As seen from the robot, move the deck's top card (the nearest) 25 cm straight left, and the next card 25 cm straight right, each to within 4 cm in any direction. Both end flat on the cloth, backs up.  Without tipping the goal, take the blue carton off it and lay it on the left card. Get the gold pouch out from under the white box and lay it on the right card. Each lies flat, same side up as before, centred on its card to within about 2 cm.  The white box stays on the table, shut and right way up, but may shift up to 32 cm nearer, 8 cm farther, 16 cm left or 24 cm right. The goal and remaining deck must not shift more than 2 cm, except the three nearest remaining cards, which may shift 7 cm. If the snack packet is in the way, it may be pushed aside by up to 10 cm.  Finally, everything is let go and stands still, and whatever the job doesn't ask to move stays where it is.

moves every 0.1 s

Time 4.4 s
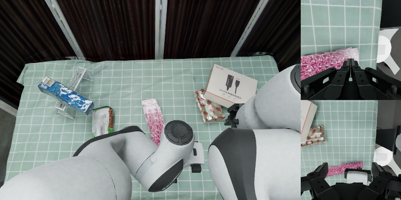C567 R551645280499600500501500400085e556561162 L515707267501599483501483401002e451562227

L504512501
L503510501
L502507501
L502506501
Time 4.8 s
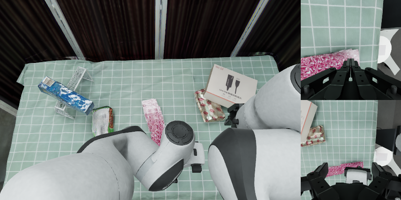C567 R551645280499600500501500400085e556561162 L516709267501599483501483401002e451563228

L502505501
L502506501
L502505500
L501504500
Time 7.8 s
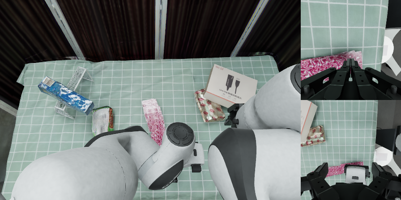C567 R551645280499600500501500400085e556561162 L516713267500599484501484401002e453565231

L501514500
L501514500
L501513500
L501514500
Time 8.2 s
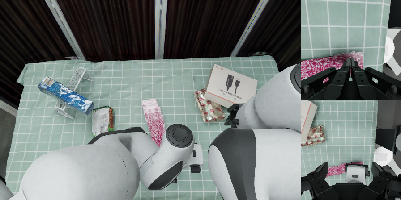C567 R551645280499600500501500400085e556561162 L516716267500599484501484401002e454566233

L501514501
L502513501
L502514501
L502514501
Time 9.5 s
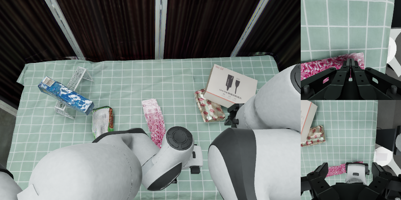C567 R551645280499600500501500400083e556561162 L516718267500599485501485401002e455567235

R490511497499490501460 L493505499
R483520495498482501460 L487506499
R476528494498477502460 L481508498
R473533494498474503460 L471509497
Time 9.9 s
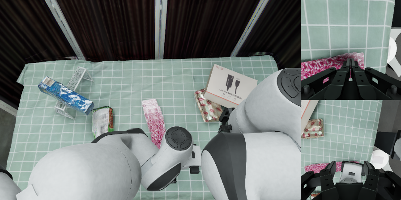C567 R547648279499600498517498402051e557561162 L515718267500599485502485401002e455567234

R471535494498473503460 L461510496
R471535494497472504460 L452511493
R471535494497472504463 L445514490
R472534494497473505472 L440514488
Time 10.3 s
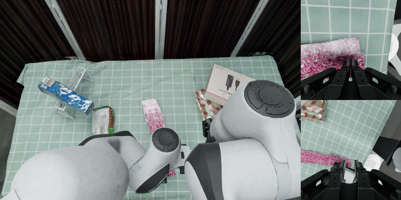C567 R540657277499600495544496410015e560559166 L506718268500599487502487401002e452565232

R472533494497474505480 L437512488
R478525496498480504489 L448512488497501500499
R478525496498480504500 L449512488497501500499
R477526496497479504500 L451506490e485494495
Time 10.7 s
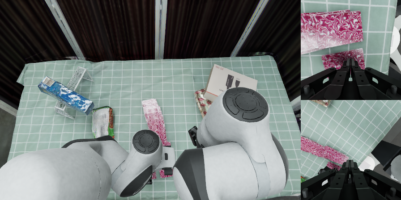C567 R534664275499600493563495422001e562557171 L494720267500599487502487401002e447563231

R480522496498483504500 L453507489
R478526496497482504500 L446507488
R477528496497480504499 L445507487
R480526496497483504499 L453507487
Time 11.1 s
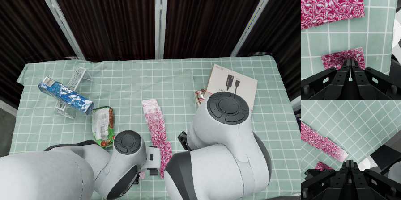C567 R529669274499600491576495435001e562556176 L482720267500599487502487401002e444561229

R478528495497481504499 L450508487
R477531495497479504499 L448507487
R480527496497483504499 L455508487497500500499
R478530495497482504499 L450507486497500500499
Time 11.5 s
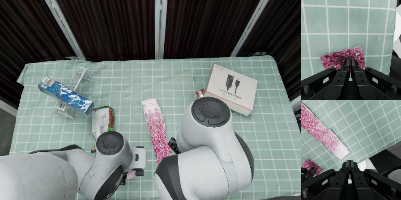C567 R524676273499599489587495451001e562554183 L471720266500599488502488401002e440560227

R477531495497480504499 L448507486497500499499
R480527495497483503499 L454507486497500499499
R479529495497482503499 L453507486497500499499
R479529495497482503499 L455506486497501500499
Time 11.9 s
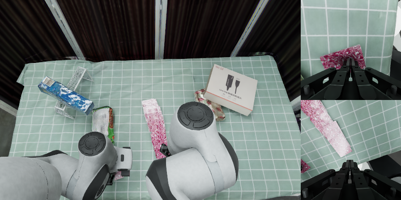C567 R519683271500599486595496468001e559553190 L460720266500599487502488401002e437558225

R480527496497483503499 L459505486497501500499
R481526497497484503499 L465505486497501500499
R482524498498485503499 L472505487497501499499
R483522499498487503499 L477506488
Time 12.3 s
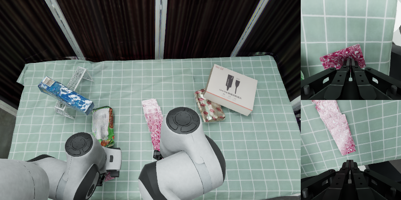C567 R514689270500599485599497483001e556553197 L452720265500599487502487401002e435558224

R484520499498489503499 L480506489
R486517500498490502499 L483505489
R487516500498491502499 L486505489
R487515501498492502499 L488505489
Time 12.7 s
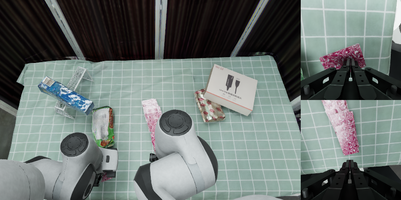C567 R512692269501599484600498492001e554553201 L450720265500599487502487401002e434558224

R487515500498492502499 L490505490
R488515500498492502499 L490506490
R490512500499494502499 L491506490
R492511500499497501499 L491506490
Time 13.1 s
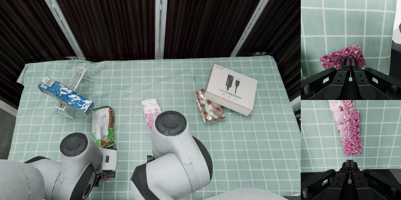C567 R510695269502599483600498500001e551553204 L449720265500599487502487401002e434558224

R493509501 L491506490
R494508500 L491507490
R500500500500500500499 L500500500500500500499
R500500500
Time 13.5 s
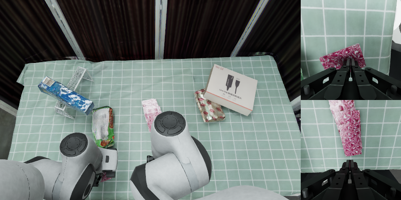C567 R510696269502599483600498500001e551553205 L449720265500599487502487401002e434558224

hold
hold
hold
hold
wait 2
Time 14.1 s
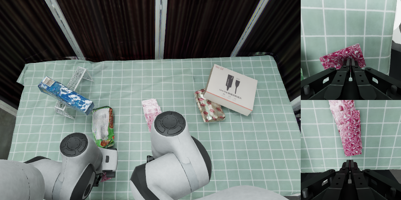C567 R510696269502599483600498500001e551553205 L449720265500599487502487401002e434557223

R499507500 L500485502
R499516500 L500472504
R498519499 L500469504
R498526498 L497462508500503500540
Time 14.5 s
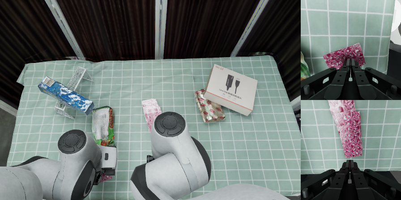C567 R510697269502599484600498500001e550553206 L449716266500599487503487401002e435556219

R498529497 L494458511501504500540
R497531496 L492455514501505500540
R496527496 L493461512500504499540
R496527496 L491460514500505499540
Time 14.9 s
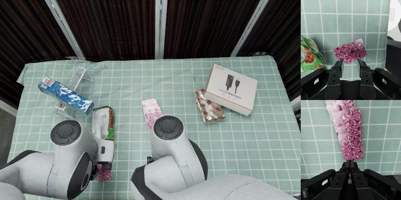C567 R510704269502599484600498500001e546554212 L448704271499599488500488401033e435553205

R495528497 L488460517500506499540
R495530497 L486457520500506499540
R495527497 L487464518500505499540
R495528497 L486463518500506499532
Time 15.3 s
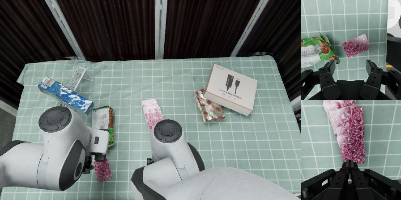C567 R510710268502599484600498500001e542556218 L446694277499599490496490401065e435553196

R494528497 L484462519500507499524
R493529498 L483459521500508499516
R493527498 L484465518500507500507
R494525499 L483464518499507500500
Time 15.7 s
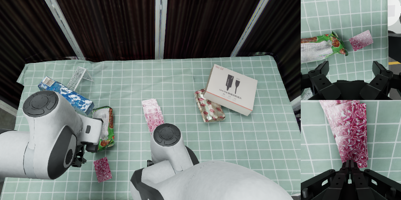C567 R509716268502599484600498500001e539558222 L443683283500600492491492401085e435553191

R494524499 L482463519499507501500
R495523500 L481462522499508501500
R495520500 L483470519499507500500
R499519500 L483472520499507500500
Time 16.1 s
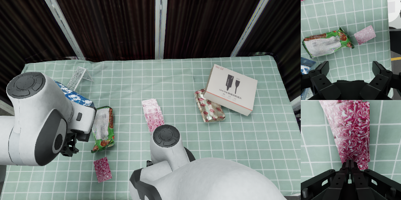C567 R509718268502599484600498500001e537559225 L439673290500600493486493401085e434553190

R502517500 L481473522499508500500
R504516500 L480471525499509500500
R505515500 L482477522499507500500
R509514500 L481479525499508500500
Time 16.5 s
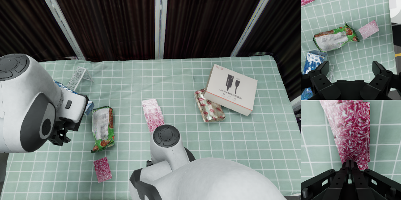C567 R509718268501599484600499500001e537559225 L435665296500600496480496402085e433553190

R514513500 L480482529499509500500
R519513500 L479481533498510500500
R519512500 L481486529498508500500
R524512498 L480489532498509500500
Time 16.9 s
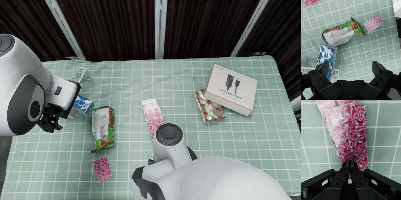C567 R511718269501599484600499500001e538559225 L431659305500600498474498403085e432553195

R529512496 L478491535498510500500
R533512494 L476491540498511500500
R529511493 L479495533498509500500
R532512491 L479497535498510500500
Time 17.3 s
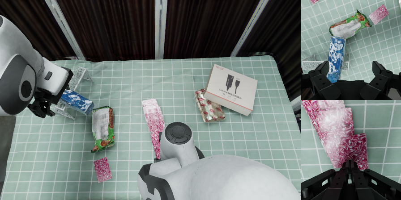C567 R516718270501599484600499500001e540559225 L426656315500600500467500406085e431553202

R533512490 L478498537498511500500
R537512490 L476497542499512500500
R532512490 L479500534498509500500
R539510491 L480500533498509500500
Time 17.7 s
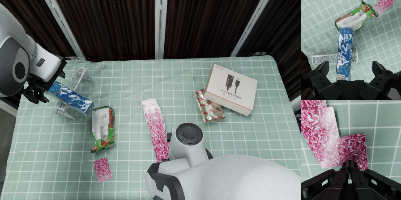C567 R523718269500599484600500499001e542558225 L421655325500600502459502409085e429554210

R546510491 L480499532498509500500
R541509492 L484499525498508500500
R545508493 L487502517498506500500
R547507493 L491505509497504500500
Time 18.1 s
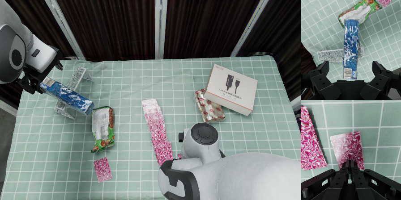C567 R534719269501599484600499499001e545558225 L418654331500600502455502411085e428555216

R540507492 L494506504497503500500
R544506491 L495506502497503500500
R547504491 L495506501498503500500
R539504491 L495506501498503500500
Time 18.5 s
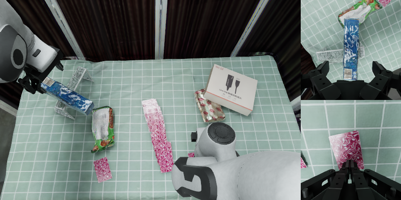C567 R545719270501599484600499499001e549558225 L418656332501600502455502411085e428556217

R542504491 L494507501498503500500
R544505491 L494507501498503500500
R536505492 L494508501498503500500
R540505492 L494508502
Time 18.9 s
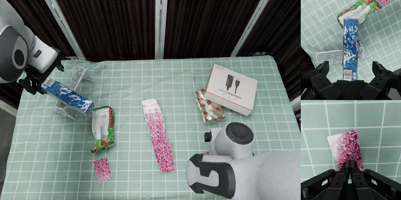C567 R556719269501599483600499499001e552558225 L418657331501600501454501411085e427556218

R540505492 L494508502
R535505493 L494508502
R533506494 L494509502
R528507495 L494509503
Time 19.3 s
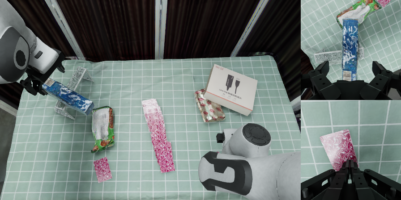C567 R566719269501599483600499498001e556558225 L418658331501600500454500411085e427556219

R524509496 L494509503
R522510497 L494509503
R519510497 L494509502
R518510497 L494510502
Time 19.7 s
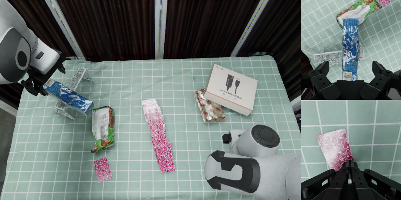C567 R571719268500599484600499499001e557558226 L418660332501600499454500411085e427556220

R517510497 L494510502
R517511497 L494510501
R518511496 L494511501
R518511496 L494511501
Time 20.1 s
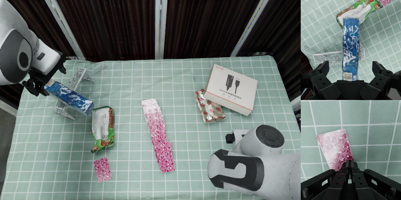C567 R574719269500599485600500499001e558558226 L418661332501600499454500411085e427556220

R515511496 L494509500
R512511496 L494509500
R510511496 L494507500
R509511496 L494506500
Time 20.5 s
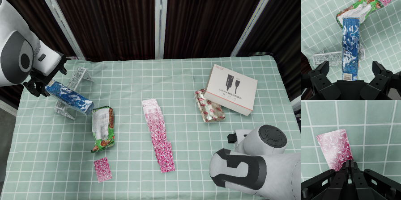C567 R575719269500599485600500499001e558558226 L418662332501600499454500411085e427557221

R500500500500500500499 L500500500500500500500
hold
hold
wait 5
R499488501 L499512500
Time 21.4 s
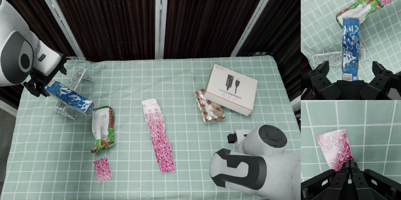C567 R575719269500599485600500499001e558558225 L418663332501600499454500411085e427557221

R498476503 L499524501
R496462504 L499535501
R495452505 L499541501500500501500
R494449505 L499541502
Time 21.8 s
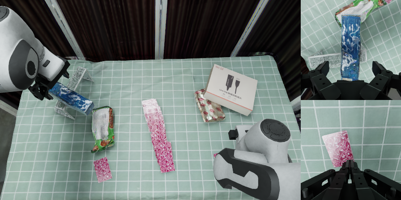C567 R574711271501599484600499500001e560555216 L417671332501600500454500411085e426558224

R495461502 L499529502
R496469499 L500525501
R497476497 L500523501
R497480496 L500522501
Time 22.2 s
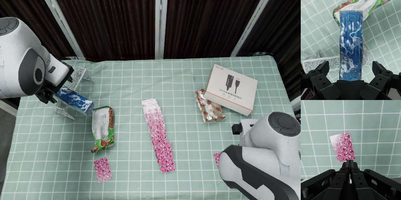C567 R574702273500599486600500500001e561553205 L417677332501600499454500411085e426559228

R497483496 L499521500
R498488496 L499519500
R498492497 L499517501
R499496496 L499515501
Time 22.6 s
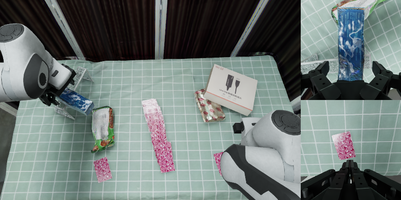C567 R573698273500599486600500499001e562553200 L417683332501600499453500412085e425560230

R499498496 L499514501
R499498496 L499514500
R499498496 L499514500
R499498497 L499511500
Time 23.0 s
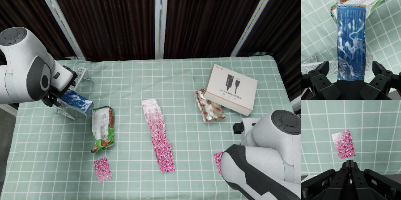C567 R573698272500599485600500499001e562553199 L417686332501600500453500412085e425561232

R499498499 L499508500
L499505500
L499504500501499501460
L499503500501499501460
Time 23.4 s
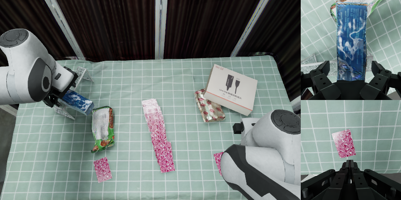C567 R573697272500599485600500499001e562553199 L417687332501600500454500411078e425561232

L500502500500500501460
L500501500500500500460
L500500500500500500460
L501500500500500500460
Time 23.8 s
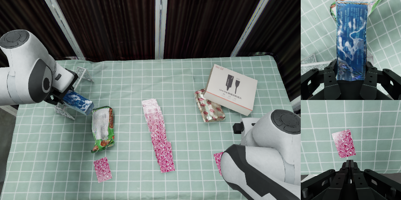C567 R573697272500599485600500499001e562553199 L417687332500600500454500411046e425561232

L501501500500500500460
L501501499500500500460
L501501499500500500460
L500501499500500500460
